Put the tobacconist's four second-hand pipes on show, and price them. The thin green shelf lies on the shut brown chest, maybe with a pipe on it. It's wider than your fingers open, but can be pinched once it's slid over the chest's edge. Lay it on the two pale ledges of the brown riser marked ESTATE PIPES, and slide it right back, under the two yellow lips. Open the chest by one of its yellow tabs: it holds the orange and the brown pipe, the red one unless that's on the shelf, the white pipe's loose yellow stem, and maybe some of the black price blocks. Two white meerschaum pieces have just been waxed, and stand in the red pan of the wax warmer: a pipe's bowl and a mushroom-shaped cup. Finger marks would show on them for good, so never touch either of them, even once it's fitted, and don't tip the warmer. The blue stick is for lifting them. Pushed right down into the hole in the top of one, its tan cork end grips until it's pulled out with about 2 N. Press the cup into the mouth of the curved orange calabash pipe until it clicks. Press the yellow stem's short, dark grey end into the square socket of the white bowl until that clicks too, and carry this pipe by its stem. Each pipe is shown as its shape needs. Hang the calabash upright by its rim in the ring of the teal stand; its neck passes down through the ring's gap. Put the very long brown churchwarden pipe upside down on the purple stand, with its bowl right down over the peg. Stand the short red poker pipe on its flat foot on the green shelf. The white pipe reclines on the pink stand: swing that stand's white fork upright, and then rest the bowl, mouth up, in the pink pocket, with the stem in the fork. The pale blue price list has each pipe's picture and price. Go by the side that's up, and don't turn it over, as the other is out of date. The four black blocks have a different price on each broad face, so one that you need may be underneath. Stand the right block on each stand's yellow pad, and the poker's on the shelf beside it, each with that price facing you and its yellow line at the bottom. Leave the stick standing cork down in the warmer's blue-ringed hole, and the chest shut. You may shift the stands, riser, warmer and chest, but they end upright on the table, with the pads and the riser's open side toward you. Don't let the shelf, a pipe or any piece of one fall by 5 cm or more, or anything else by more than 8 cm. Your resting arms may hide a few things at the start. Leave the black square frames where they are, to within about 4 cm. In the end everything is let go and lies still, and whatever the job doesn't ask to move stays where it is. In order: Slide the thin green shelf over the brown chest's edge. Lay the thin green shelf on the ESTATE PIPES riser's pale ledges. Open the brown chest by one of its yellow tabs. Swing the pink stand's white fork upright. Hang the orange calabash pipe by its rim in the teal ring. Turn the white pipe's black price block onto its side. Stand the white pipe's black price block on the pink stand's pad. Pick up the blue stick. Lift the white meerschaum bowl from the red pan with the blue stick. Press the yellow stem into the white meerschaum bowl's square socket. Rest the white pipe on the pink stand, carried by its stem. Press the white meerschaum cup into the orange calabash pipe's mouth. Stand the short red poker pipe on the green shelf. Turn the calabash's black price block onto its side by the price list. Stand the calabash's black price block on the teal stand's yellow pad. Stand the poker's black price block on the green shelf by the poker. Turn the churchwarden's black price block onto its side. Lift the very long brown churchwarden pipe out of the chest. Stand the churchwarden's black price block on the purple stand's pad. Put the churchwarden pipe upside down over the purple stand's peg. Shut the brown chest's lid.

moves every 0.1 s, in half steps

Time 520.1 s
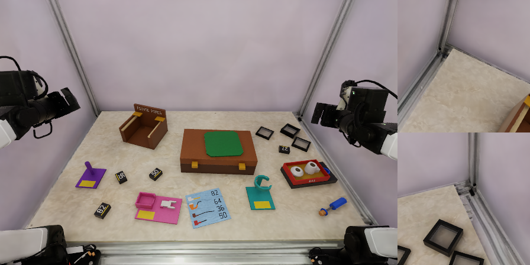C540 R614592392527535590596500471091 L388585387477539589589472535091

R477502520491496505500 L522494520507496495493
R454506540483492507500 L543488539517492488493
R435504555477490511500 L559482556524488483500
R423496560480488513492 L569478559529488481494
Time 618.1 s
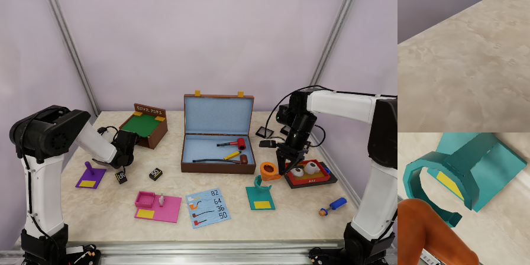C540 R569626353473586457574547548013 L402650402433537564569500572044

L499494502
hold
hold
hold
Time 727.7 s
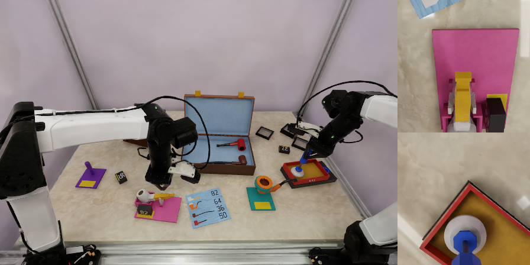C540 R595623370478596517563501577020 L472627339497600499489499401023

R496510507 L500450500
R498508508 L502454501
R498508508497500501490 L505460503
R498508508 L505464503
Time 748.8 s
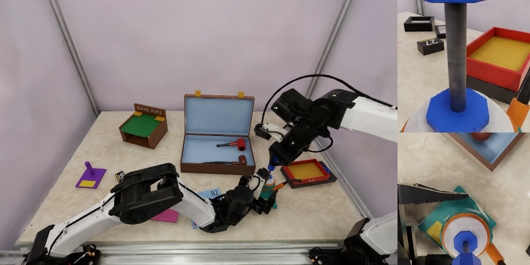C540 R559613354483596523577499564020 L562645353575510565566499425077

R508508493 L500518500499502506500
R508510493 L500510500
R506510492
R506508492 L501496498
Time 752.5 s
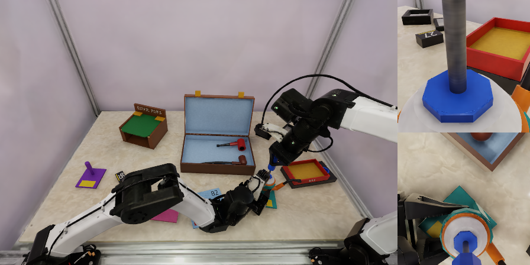C540 R559614354483596522577499564020 L562647354575512565565500424039

R508508493 L501500498500500500495
R508510493 L501500498500500500495
R510508494 L500500500500500500507
R510508494
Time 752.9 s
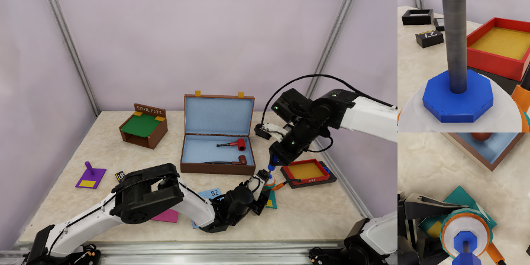C540 R559614354483596522577499564020 L562647354575512565565500424039

R508508493
R508510493
R508508493
R510508494
R510508494
R508508493
R508508493
R508508493
R508508493
R510508494
R508508493
R505506498 L498512499498500504500
R501502503499500502490 L496524500498500508500
R497496505502500505490 L494530499497500510500
R496490509504500506490 L494534499496500512500
R495486511505500507490 L494534499497500510500
R493482510505500507490 L494534499497500510500
R493476510505500507490 L494532499497500510500
R493470510505500507490 L495532497497500510500
R495462511505500507490 L495534497497500510500
R495454511505500507490 L495532497497500510500
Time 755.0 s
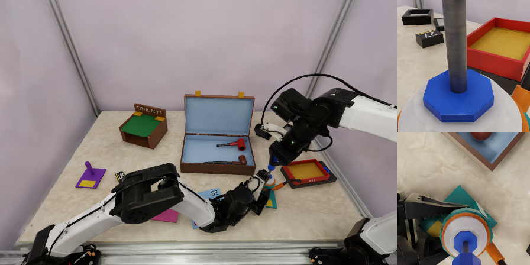C540 R559613354483596522577499564020 L562647354575512565565500424039

R496448509505500507490 L494532499497500510500
R496446507507500508490 L494532499497500510500
R498450504505500507490 L494528499497500510500
R501454503505500507490 L496522500498500508500
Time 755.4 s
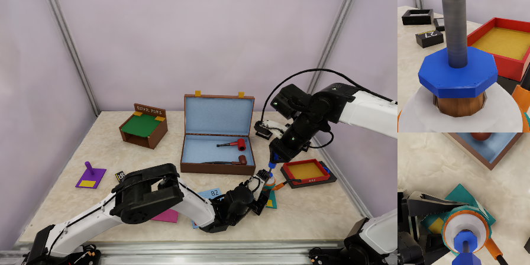C540 R559611354484596521577499564020 L562647354575512565565500424039

R501460503504500506490 L496516498499500506500
R502466501 L498510499498500504500
R504472502503500504490 L500506500499500502500
R504472506507500504490 L500506500
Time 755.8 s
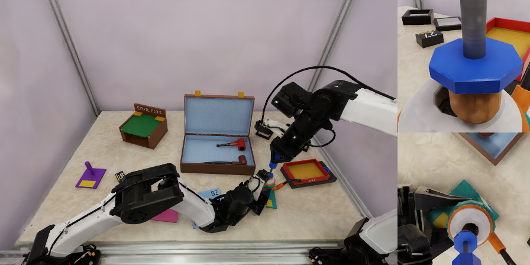C540 R559609353483597518577501564020 L562647354575512565565500424039

R502472510507500504490 L500506500
R501472512509500504490 L498506499
R503472513509500504490 L500506500
R503472513509500504490 L500506500
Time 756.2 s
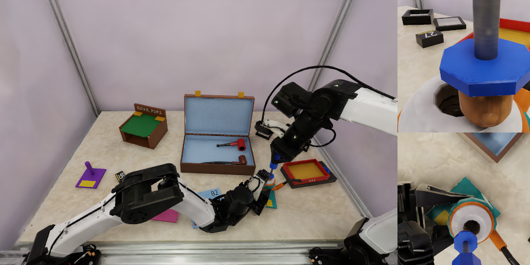C540 R559609352483597517577502564020 L562647354575512565565500424039

R501474512509500504490 L498506499
R498478513509500504490 L498506499
R502486510508502502490 L500506500
R503490508506502501490 L500506500
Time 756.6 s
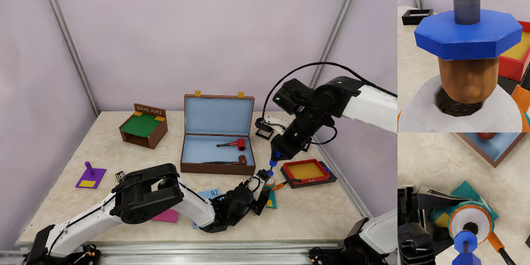C540 R559607353482597519576502565020 L562647354575512565565500424039

R502492505506502501490 L500506500
R502492505 L500506500
R500492504 L500506500
R500494504 L499504502
R500498504 L500506500
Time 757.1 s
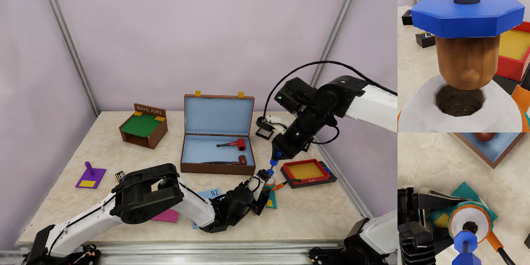C540 R559606353482596520576501565020 L562647354575513565565500424039

R500500504 L498504499
R498500504 L498504499
L498504499
L498504499
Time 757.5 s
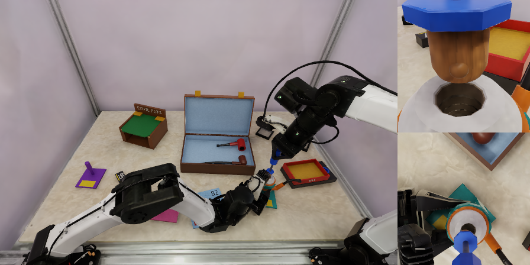C540 R559606353482596521576500564020 L562647354575513565565500424039

L498504499
hold
hold
hold
R509478504498504499490 L498504499500500500540
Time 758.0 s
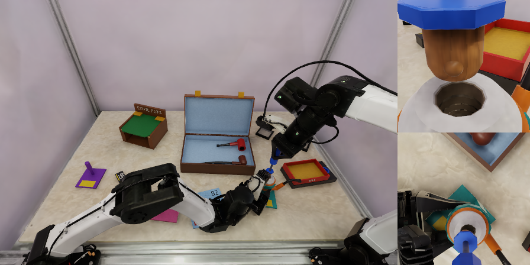C540 R559606354481596521576500564020 L562648354575514565565501424045

R518456509496506498490 L498504499500500500540
R537458529498516499490 L500494500502500496536
R557480544496524498490 L504472502504500488510
R570516548491528496490 L506468501504500488507
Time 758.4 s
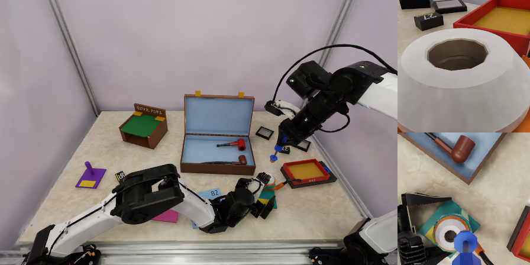C540 R564597360480594529583500556020 L561652353574519565565503424087

R575528546489530495490 L506468501504500488500
R574526545491528496490 L506468501504500488500
R572526544492526498490 L505470503504500488500
R574526543492526498490 L497468496504500488500
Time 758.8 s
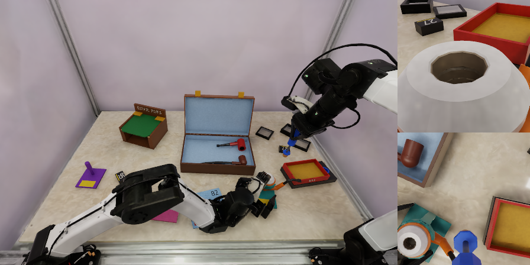C540 R575598366486594531591500542020 L561651354574517565565502424087

R577526543494526499490 L488470488503500490500
R578524541494524499490 L479470483503500495500
R581524535496524500490 L479460483
R581524531496524500490 L481448480
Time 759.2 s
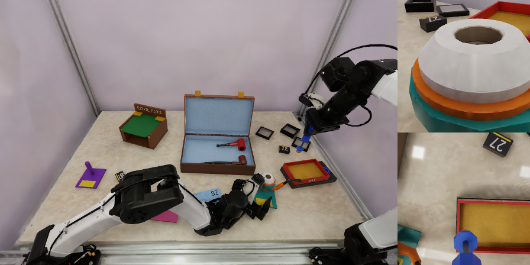C540 R591599373493594533597499522020 L557652352575515565565501424087

R582524529496524500490 L483446476
R553524519496514500490 L493444479503498495500
R554530518495514502490 L494444477503500495500
R559532516495516502490 L493444474502502496500
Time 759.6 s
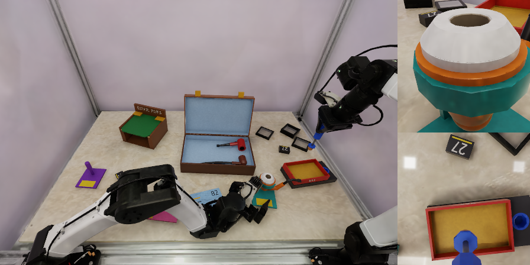C540 R602599376498593535600499510020 L554652349575517564565502424087

R578536518496522503490 L485444472504502497500
R560536514495516502490 L493442479
R556542514495514502490 L492432494504508502500
R557548515496514503490 L488424512503514508500
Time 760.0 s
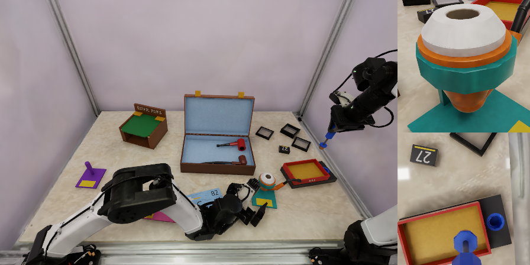C540 R613600378503593537600499497020 L551651346576519562563504422087

R574554517496518503490 L479418525503520517500
R560550514496514503490 L486426524503516513500
R542564510496508503490 L474436543500516518493
R530582503496506504490 L464454547499520524493
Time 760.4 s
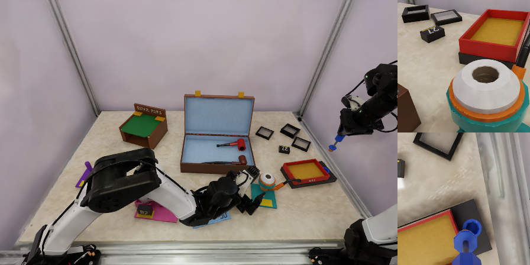C540 R623606378507593537599498486020 L549641351579522557556508418083

R532598498494506504490 L453462550497526532495
R527590495496506504490 L449460566499526533489
R516576499 L452460570499526533489
R504566502498498504490 L457474561498528535493
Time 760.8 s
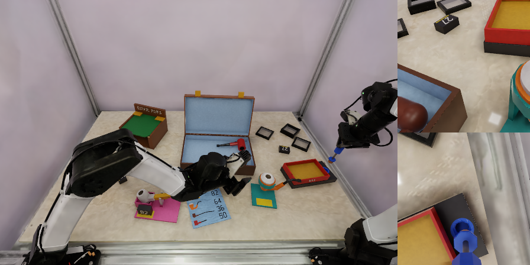C540 R627617376508594533598498481020 L541637361580532551549514414071

R497556501 L464480560499526533492
R497548501 L471472564500524527492
R496550498498496504490 L474462572502522523494
R495542497496496504490 L481458553504518515500
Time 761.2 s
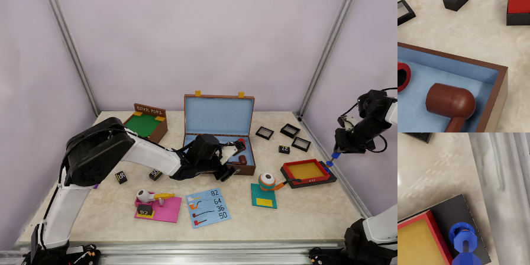C540 R627624376508594533598498481020 L534638374578545543538520410063

R495532497496496504490 L477462556502518514489
R496522500496496503490 L473476554501518516489
R496522498496496504490 L469478567500518518493
R496524496496496504490 L474480563499514515500
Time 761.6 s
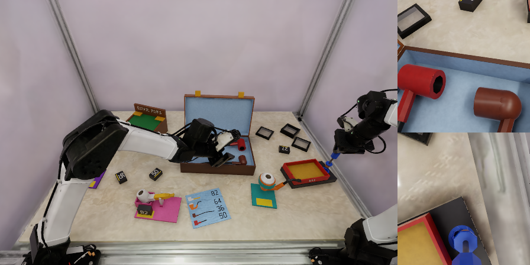C540 R627624377508594534598498481020 L531634383579548539531524408052

R494524495494496504490 L460500558496518518485
R494524495494496504490 L456522543489520522485
R496518496496496504490 L455534533487524522490
R496512498 L455528532488520521500
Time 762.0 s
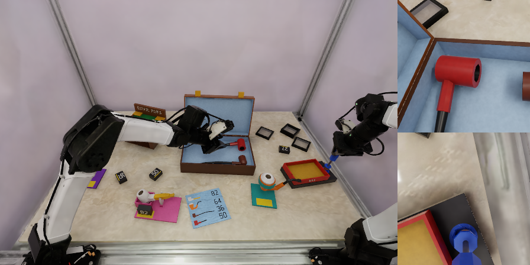C540 R627627376507594532598499482020 L525632394578552535524527407037

R498504499 L465520521488518514500
L480518513489516513491
L491520509489514508491
L496520509489512508494
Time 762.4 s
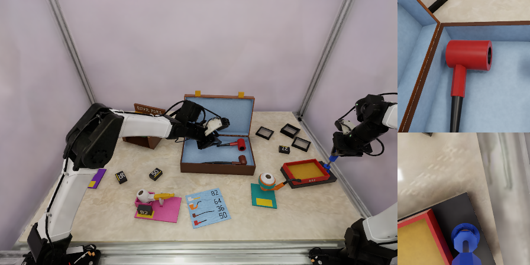C540 R627627376506594533599500483020 L522634398577556530518526405029

L493520510490510506500
L490518511490508506500
L489514513491508505500
L491512513491508505500
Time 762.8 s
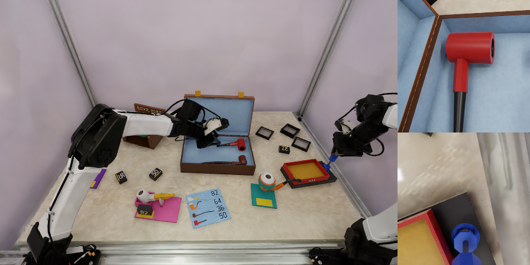C540 R627627376506594533599500483020 L521636401577558527514525404029

L493510510491506505500
L493510505491506505500
L494508499492504503500
L496506496492504503500
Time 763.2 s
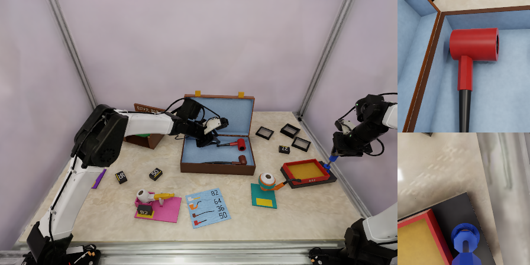C540 R627627376506594533599500483020 L521637402577558525513525404029

L495504497492502503500
L495504497492502503500
L495504497492502503500
L495502497495502502500
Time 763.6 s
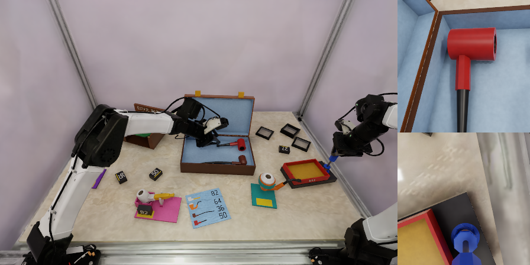C540 R627627376506594532599500483020 L521637402577559524512524404029

L495504497
L496504498
hold
hold
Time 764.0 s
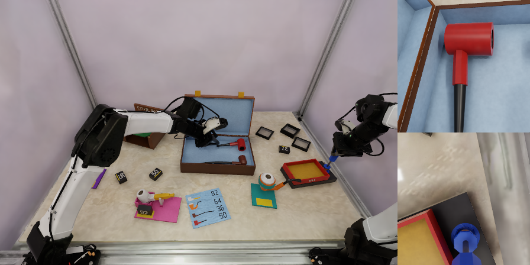C540 R627627376506594532599500483020 L520637401576560523511522403029

hold
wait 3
R499504497498500499490 L520504505504502497500
R499506497497500501490 L537510507504506496500
R499510497 L551518510507508495500
